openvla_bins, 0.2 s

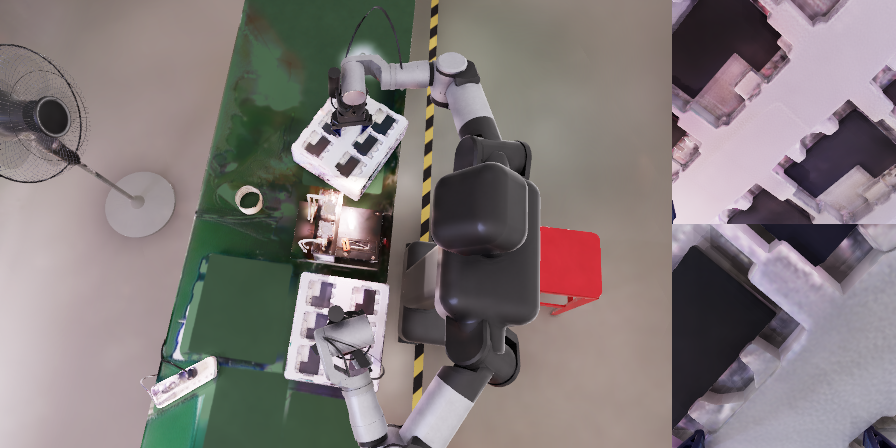R 50 -314 1395, -2 25 97, 99 -13 5, 71. L 8 303 1143, 0 25 97, -81 57 -15, 102. Camera 1379, 0 -26 -97

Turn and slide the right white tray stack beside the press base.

131 131 127 127 126 115 147 128 128 128 128 128 128 255
